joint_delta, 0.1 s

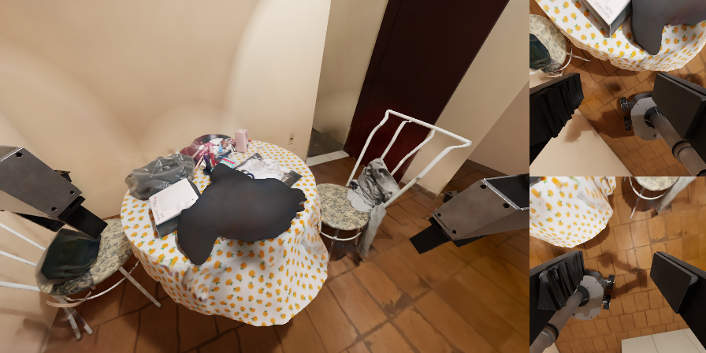R joints 90 31 -14 -110 110 102 66, 563 -328 205, 21 4 -98, 17 -99 -1, 72. L joints -90 31 -1 -119 -121 111 -80, 568 332 245, 20 -4 -98, -18 -98 1, 72. Base. Head 0 37. Camera 366 0 503, 80 0 -60, 0 -100 0

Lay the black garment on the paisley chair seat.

B510502500 E500500
